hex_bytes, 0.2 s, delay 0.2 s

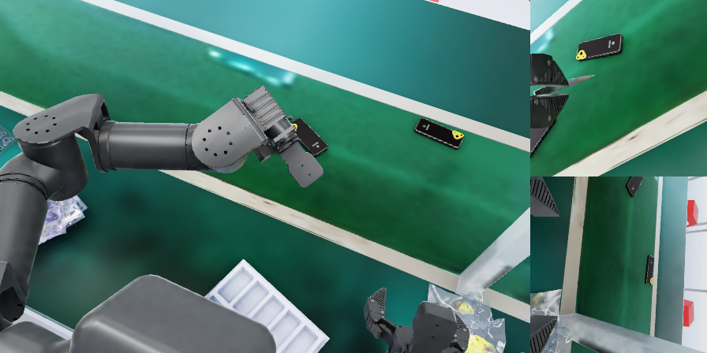R 264 849 252, 25 58 78, 95 1 -31, 108. L 12 841 574, 2 88 48, -81 30 -51, 9. Camera 972, 0 86 51, 100 0 0

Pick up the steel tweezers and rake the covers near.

8008008008008008000008DC7E784B8D690655CFFF
